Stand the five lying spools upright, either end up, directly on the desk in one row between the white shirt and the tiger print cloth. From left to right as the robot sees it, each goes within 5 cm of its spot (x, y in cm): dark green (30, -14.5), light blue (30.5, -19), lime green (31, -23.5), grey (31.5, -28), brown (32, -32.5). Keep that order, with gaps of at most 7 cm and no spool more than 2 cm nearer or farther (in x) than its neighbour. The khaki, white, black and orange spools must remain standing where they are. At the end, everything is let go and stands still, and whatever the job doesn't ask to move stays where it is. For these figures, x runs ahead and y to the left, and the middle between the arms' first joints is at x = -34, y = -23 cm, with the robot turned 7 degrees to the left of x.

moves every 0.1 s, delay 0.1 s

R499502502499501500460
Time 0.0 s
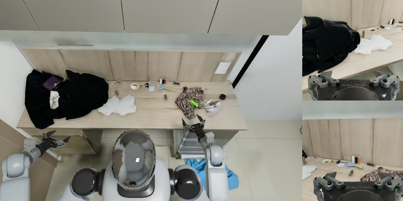C556 R567749392470524592595501530102e588757237 L376750359527558577594501466101e386713216

R497503505498501500460
R492506511497501499460e522490511
R489509515496502498462e530486518
R484516519494502498474
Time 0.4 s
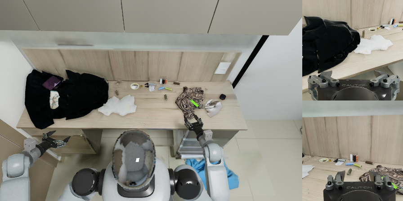C556 R566751396473528592596502527054e593756241 L376750359527558577594501466101e386713216

R482517524494502499486
R487510517497501500500e523492526
R488511518497501500500e526486526
R486520522495502498500
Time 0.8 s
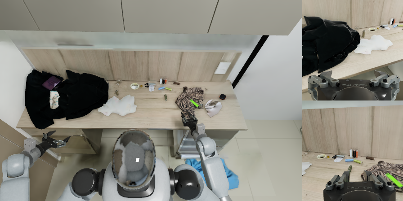C556 R561756404477534591597503524035e602755252 L376750359527558577594501466101e386713216

R484519525496502498500
R483517526496501499500e515498542
R483518527496501499500e516494544
R485519527496502498500
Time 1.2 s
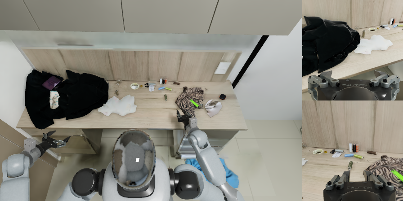C556 R555764414480541589598503521035e608755267 L376750359527558577594501466101e386713216

R490511516
R489510517498501500500e505496527
R487516523497502499500e504497536
R485519527496502499500
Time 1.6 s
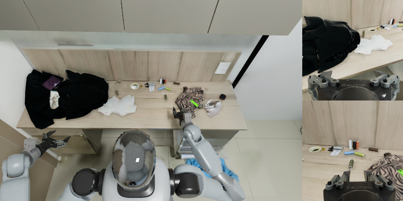C556 R550770423483545588598502518035e609756281 L376750359527558577594501466101e386713216

R490511516
R490511516498501500500e499498525
R488517523496502498500e496498535
R487518525496502498500
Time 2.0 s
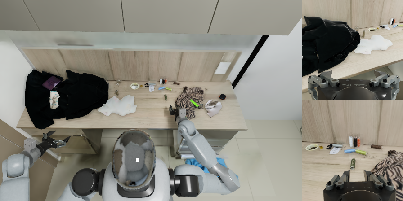C556 R546776431485549586599502515035e607758293 L376750359527558577594501466101e386713216

R486517526496502499500
R488518525495503499500e486502534
R491513521496503499500e494494531
R494511518497502498500
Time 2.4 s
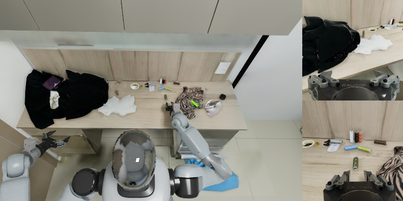C556 R541783441489555583599502512035e602760307 L376750359527558577594501466101e386713216

R494511515497502499500
R496510512497502500500e498492519
R497508510497501500500e504486518
R501504509
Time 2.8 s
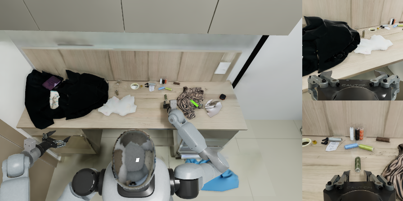C556 R538787446491559580600502509035e600759315 L376750359527558577594501466101e386713216

R500503507499501499500
R499505505e504488512
R498505505499501500500e507484514
R502504507499501498500
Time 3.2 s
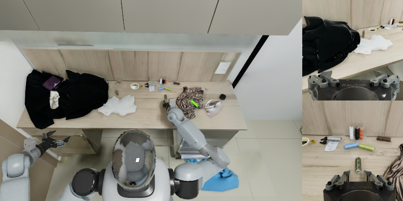C556 R538789449492560580600502508035e601755319 L376750359527558577594501466101e386713216

R499504507
R499504504499500500500e504487510
R500502501e506487508
R504498502
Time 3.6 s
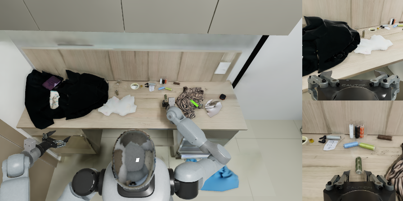C556 R537791450493561579600502508035e602752323 L376750359527558577594501466101e386713216

hold
hold
R500506505
R500510511
R499513514e497492513
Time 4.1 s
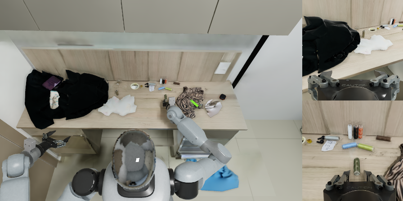C556 R538792452493561579600501508035e602750324 L376750359527558577594501466101e386713216

R500513516e498489515
R502511515
R501510513
R499507509
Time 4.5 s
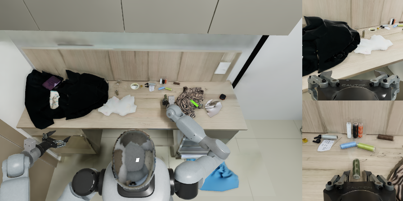C556 R538797458493561579600501508035e601748329 L376750359527558577594501466101e386713216

R499505506e500491509
R499502504500500500485e502489509
R502500503500500499485
R502500501500501500482
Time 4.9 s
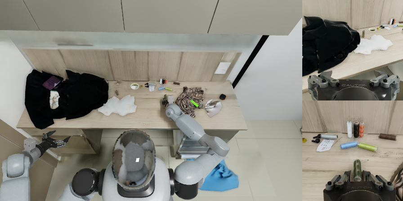C556 R537798460493561579600501508030e600746331 L376750359527558577594501466101e386713216

R500501500500500500490
R499500500500500500494
R500500500500500500494
R500501500500500500494
R498497500500500500504
R498494500
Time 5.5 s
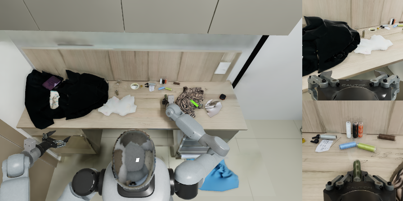C556 R538798460494561579600501507019e601745332 L376750359527558577594501466101e386713216

R496486499e504489505
R494480499e505486507
R494476500
R492478498
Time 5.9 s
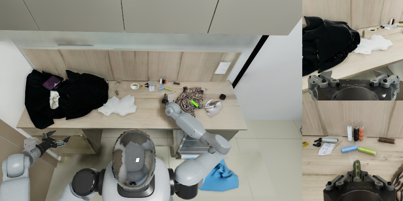C556 R536793460494562578600501507019e601743333 L376750359527558577594501466101e386713216

R495485499
R498492501
R500498500
hold
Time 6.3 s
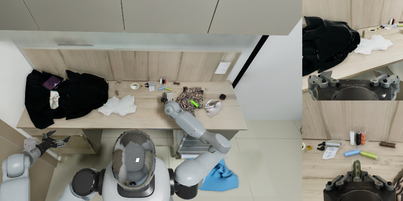C556 R535789459494561579600501507019e602741334 L376750359527558577594501466101e386713216

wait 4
R500497500500498498500
R499495500500496496500
R496490500501492492500
R494488498500488489500e508472511
R492487498500487487500e508466513
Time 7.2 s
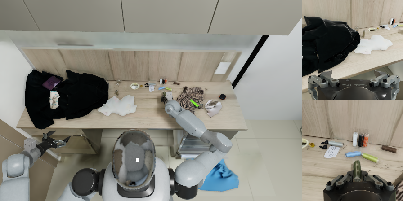C556 R534786459492562578598493516019e603738335 L376750359527558577594501466101e386713216

R493486499501487486500
R488493497501486486500
R488497497501486486500
R487499496500486487500e499470514
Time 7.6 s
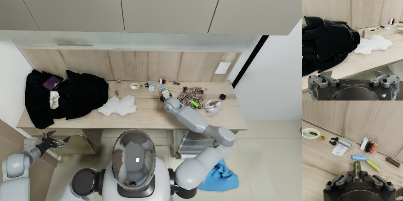C556 R531782458490564576590473535019e605727340 L376750359527558577594501466101e386713216

R486498496500487487500e497461517
R489497498501487485500
R487499497500486485500
R486499496500486486500
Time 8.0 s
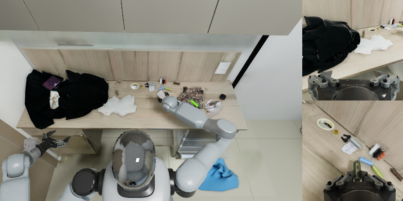C556 R525782457488567573574457552019e603714346 L376750359527558577594501466101e386713216

R489497499501486486500
R489499498500486486500
R490499498501487486500e483464513
R490498498501487486500
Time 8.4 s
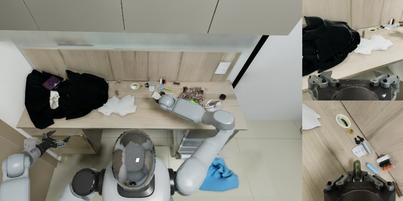C556 R519781455486570570552445565019e599700352 L376750359527558577594501466101e386713216

R489499497500486485500
R489499498501487486500
R489499498501487486500e474464510
R490500497500487486500e470459510
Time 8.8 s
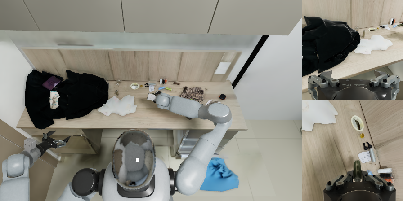C556 R514781454487573568526437573019e591689356 L376750359527558577594501466101e386713216

R491496500501486485500
R492498500501487485500
R490499498501487486500
R488498498500486486500e463467503
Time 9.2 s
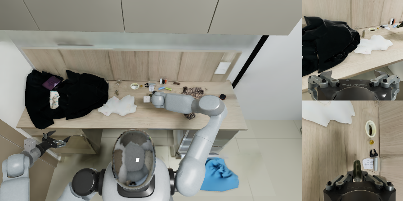C556 R509780452489575565498435576019e580675360 L376750359527558577594501466101e386713216

R490499498500487486500e459466502
R491496500502487486500
R492498499501487486500
R490499498500487486500
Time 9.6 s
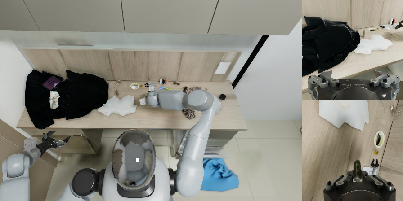C556 R504780451491578562470438573019e566665361 L376750359527558577594501466101e386713216

R489497499501486486500
R490498499501486486500
R491498499501487486500
R490498499501487486500
